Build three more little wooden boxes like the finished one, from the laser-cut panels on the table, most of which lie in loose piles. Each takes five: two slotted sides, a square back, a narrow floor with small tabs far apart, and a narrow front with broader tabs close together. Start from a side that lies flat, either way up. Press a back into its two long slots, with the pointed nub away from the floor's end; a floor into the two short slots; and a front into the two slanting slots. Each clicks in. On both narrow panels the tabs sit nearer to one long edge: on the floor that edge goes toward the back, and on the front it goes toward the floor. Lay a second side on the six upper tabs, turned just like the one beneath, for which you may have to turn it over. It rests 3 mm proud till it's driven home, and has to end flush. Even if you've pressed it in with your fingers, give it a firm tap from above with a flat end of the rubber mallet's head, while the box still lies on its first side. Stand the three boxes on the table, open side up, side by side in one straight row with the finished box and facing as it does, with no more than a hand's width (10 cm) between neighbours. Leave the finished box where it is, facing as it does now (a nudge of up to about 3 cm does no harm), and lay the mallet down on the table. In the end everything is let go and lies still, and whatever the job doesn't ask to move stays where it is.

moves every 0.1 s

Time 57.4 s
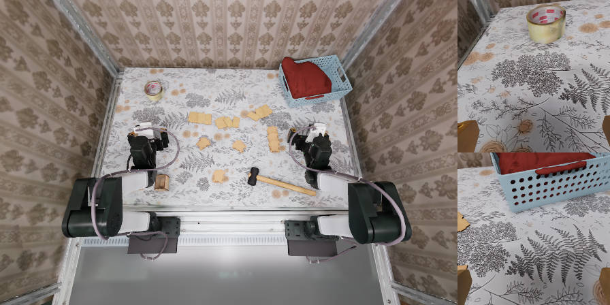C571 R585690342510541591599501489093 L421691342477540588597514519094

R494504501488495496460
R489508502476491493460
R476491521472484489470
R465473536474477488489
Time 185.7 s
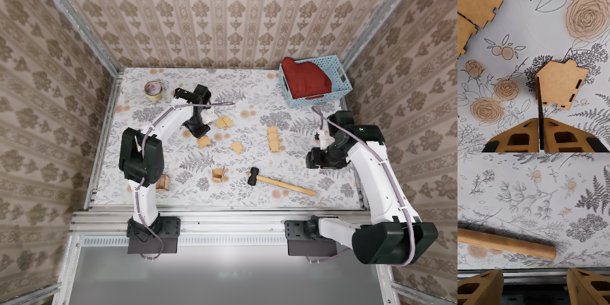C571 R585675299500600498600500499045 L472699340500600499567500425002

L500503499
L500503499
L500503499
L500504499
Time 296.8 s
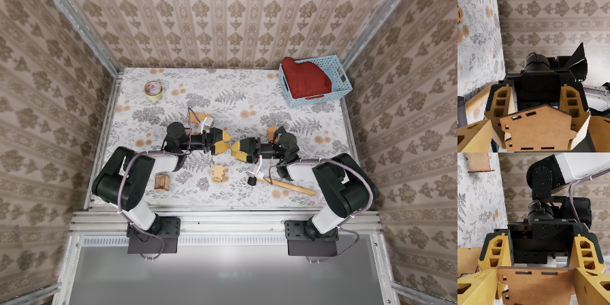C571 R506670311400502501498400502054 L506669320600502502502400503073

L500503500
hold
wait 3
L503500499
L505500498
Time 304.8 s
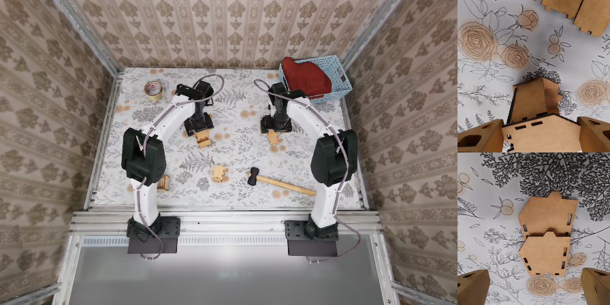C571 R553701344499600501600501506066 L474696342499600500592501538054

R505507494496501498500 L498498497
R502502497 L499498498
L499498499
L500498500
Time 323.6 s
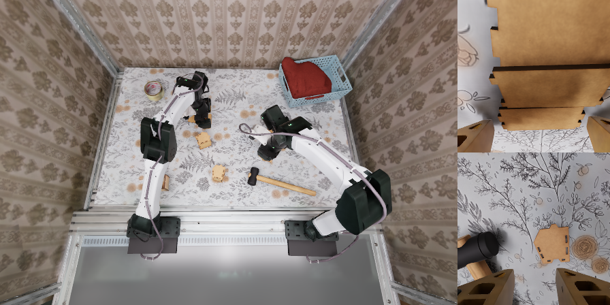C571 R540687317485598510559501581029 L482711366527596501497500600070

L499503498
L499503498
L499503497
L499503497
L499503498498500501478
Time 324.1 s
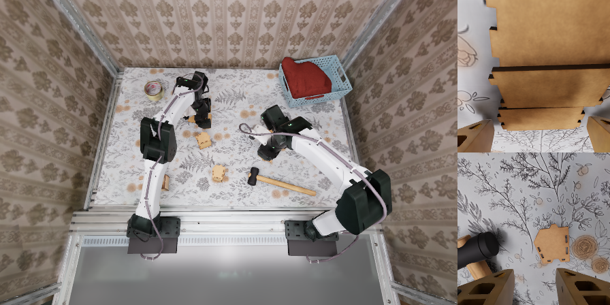C571 R540687317485598510559501581029 L482711366527596501497500600065

L499503498498500501478
L499503497498500501488
L499503497498500501491
L499503497498500501491
L499503497498500501491
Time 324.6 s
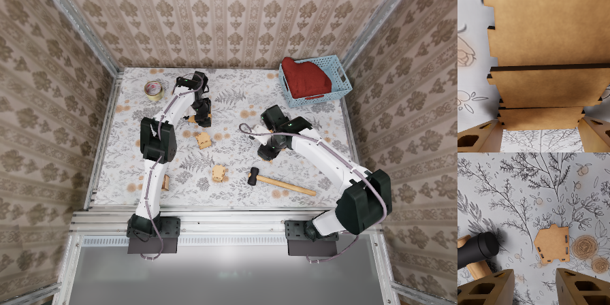C571 R540687317485598510559501581029 L482711366527596501497500600057

L499503497
L499503497
L499502497
L499502497
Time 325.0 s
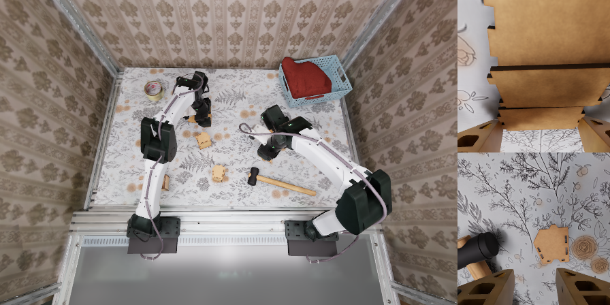C571 R540687317485598510559501581029 L482711366527596501497500600057

L499503497
L499502497
L499502497
L499502498
L499488498
L500473499
L507470502502499498490
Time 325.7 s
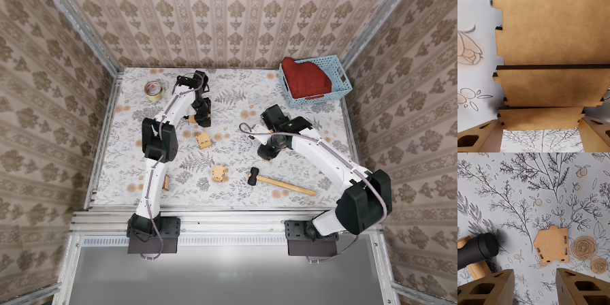C571 R540687317485598510559501581029 L481710366525597498497503600057

L516468506506499495490
L519477504507499494490
L519481502507500494490
L515481505507500494490
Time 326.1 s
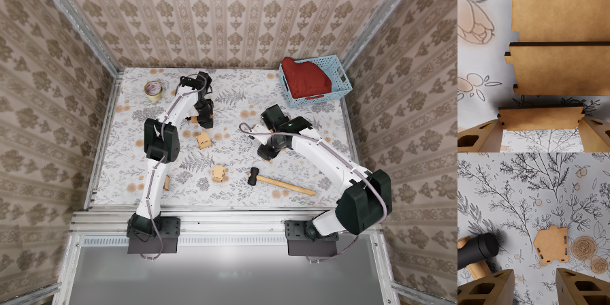C571 R540687317485598510559501581029 L484711364525597497496504600057

L512483506507500494490
L511486505506500494490
L510489504506500494490
L510491503505500495490
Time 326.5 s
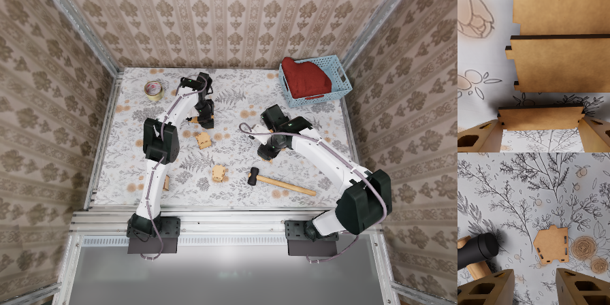C571 R540687317485598510559501581029 L485711364526597499496502600057

L510494502504501495490
L510495502504501495490
L509497501503501495490
L509498500502501496490
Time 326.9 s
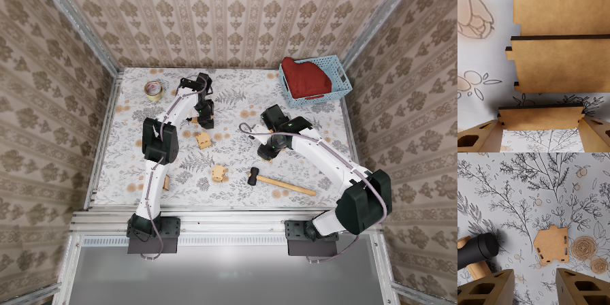C571 R540687317485598510559501581029 L485711364526596500496501600057

L509498500502501496490
L509498500502501496490
L509498500502501496490
L509498500502501496490
L509498500502501496490
L509498500502501496490
L509498500502501496490
L509498500502501496490
L509498500502501496514
L509498500502501496510
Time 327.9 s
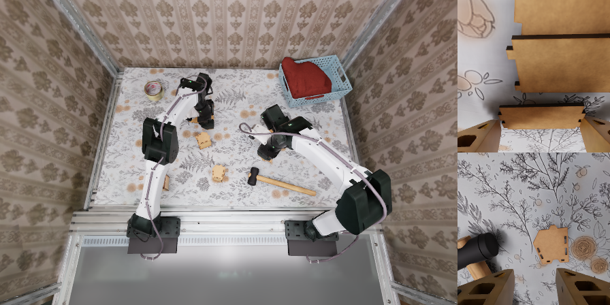C571 R540687317485598510559501581029 L485711364526596500496502600064

L509498500502501496506
L508498501502501496500
L507498501502501496500
L507498501501501496500
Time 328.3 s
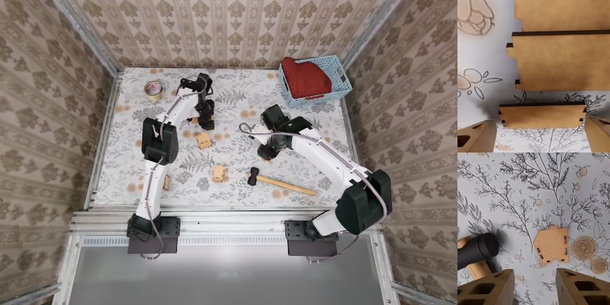C571 R540687317485598510559501581029 L485711364527596500496501600067

L507498501501501496500
L507498501501501496500
L503479500501501496500
L499459500501501496500
L497459500506515500500
L496460503512530503500
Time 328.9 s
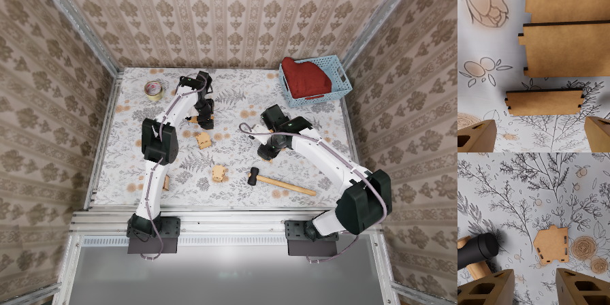C571 R540687317485598510559501581029 L485707362526597498501502600067

L496470503515541505500
L497476502517546507500
L499478504518548507500
L499479505518550508500
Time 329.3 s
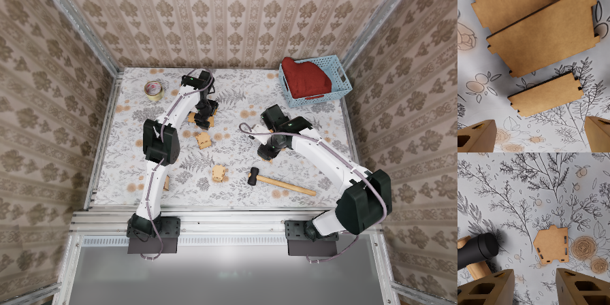C571 R540687317485598510559501581029 L484707361519598498542494591067

L498479505517550509500
L496479505516550509500
L496479505515550510500
L495478506514550510500
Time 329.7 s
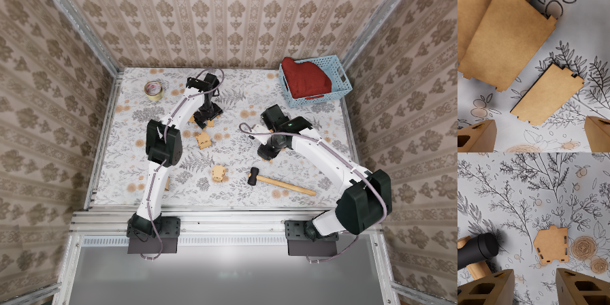C571 R540687317485598510559501581029 L484708360511599500575492566067

L497476507513548509500
L498475507512545508500
L498475507511539507500
L498475507510534506500
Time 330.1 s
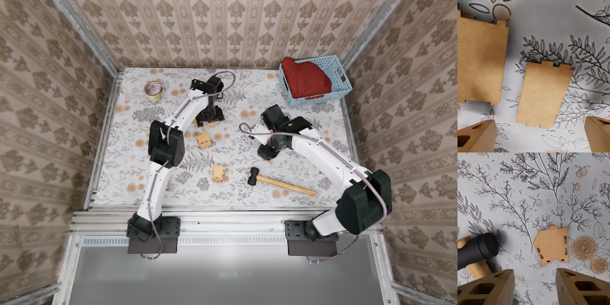C571 R540687318485598510559501581029 L484710359501600501597499525067

L499473508509526504477
L501471510509519502477
L501470510509513500488
L501470510509508499500
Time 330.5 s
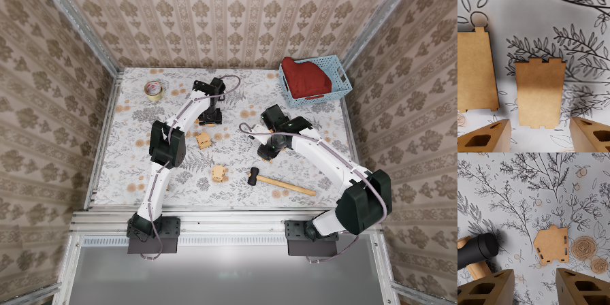C571 R540687318485598510559501581029 L483710358498600502600502508044

L501470510508505498500
L502469511508504497500
L502468512509503497500
L503469511509502497500
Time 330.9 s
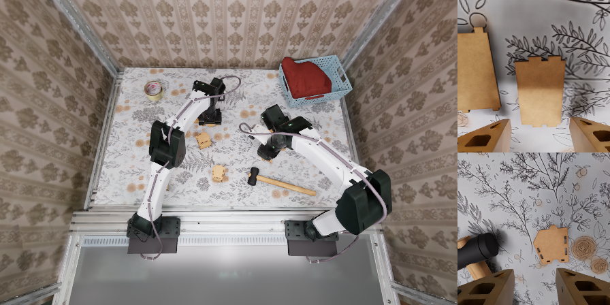C571 R540687317485598510559501581029 L483709358497600503600502505044

L502471511508501497500
L502481508506501498500
L501493506503500499500
L501502504
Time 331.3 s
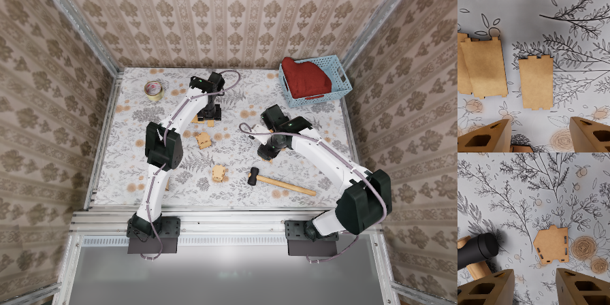C571 R540687317485598510559501581029 L484702360499600509600501504044

L501503503
L501503503
L501503503
L501503502
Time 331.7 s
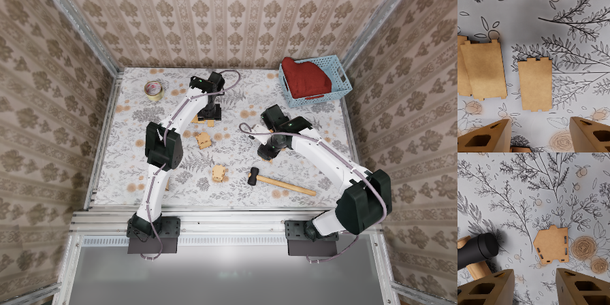C571 R540687317485598510559501581029 L484702360499600510600500504044

L500503502
L500503501
L500504500
L499505499
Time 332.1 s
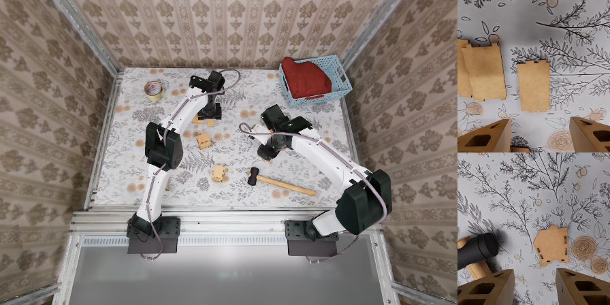C571 R540687318485598510559501581029 L484701361500599511600500504044

L499506499
L499506499
L499506498
L499505498
L499504499
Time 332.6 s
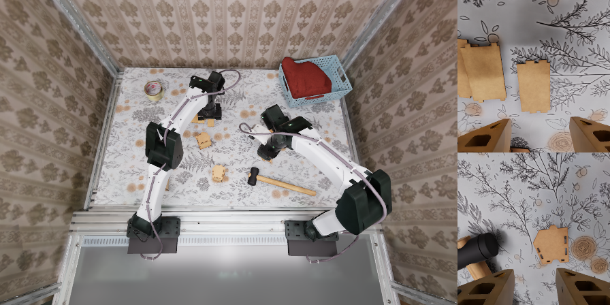C571 R540687318485598510559501581029 L484701361500599510600500504044

L499503499
L499503499
hold
hold
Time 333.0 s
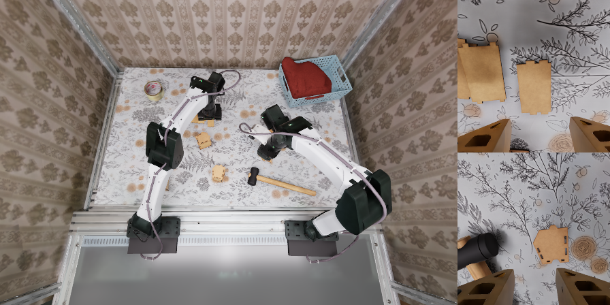C571 R540687318485598510559501581029 L484702361499600510600500504044

hold
L499508503502500500500
L498515505504499500500
L496519506505499500500
L496513503504499500500
